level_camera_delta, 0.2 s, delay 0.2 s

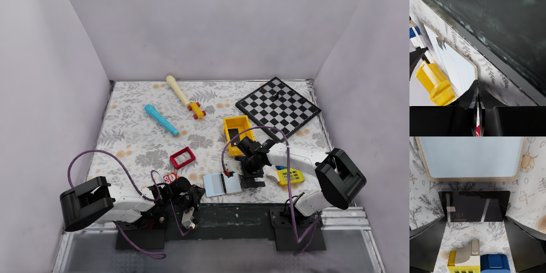R 197 929 369, -21 98 -3, -15 0 99, 85. L -13 942 306, 73 67 12, -66 74 -10, 0. Camera 953, 0 85 53, 100 1 0

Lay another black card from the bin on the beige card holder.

R502503499498499499495 L499502499499500501500
